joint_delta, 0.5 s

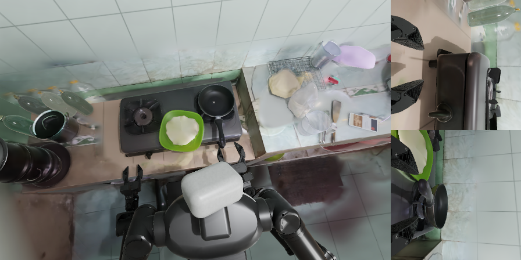R joints 59 -30 13 -145 -3 -9 -20, 302 -151 299, 98 19 -9, 19 -98 0, 79. L joints 51 22 11 -103 28 -18 -1, 283 407 72, 93 6 -35, 6 -100 -1, 57. Camera 119 37 1236, 29 -4 -96, -13 -99 0

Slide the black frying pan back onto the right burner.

R556495474510504442516501 L500500500500500500500501
